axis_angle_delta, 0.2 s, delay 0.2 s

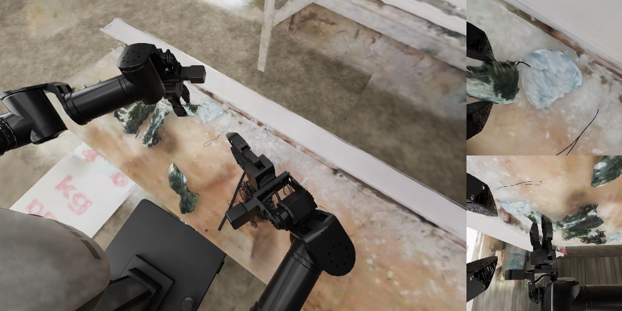R 461 -154 197, 41 85 -34, 15 31 94, 55. L 566 109 32, 8 -13 -99, -91 -41 -2, 52. Camera 247 -292 755, 31 19 -93, 50 -87 -1

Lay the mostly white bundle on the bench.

right position: 0.0 0.0 0.0; gripper: 5.6
left position: 0.5 -0.1 7.9; rotation: -0.10 -0.97 -0.21 1.1; gripper: 1.5
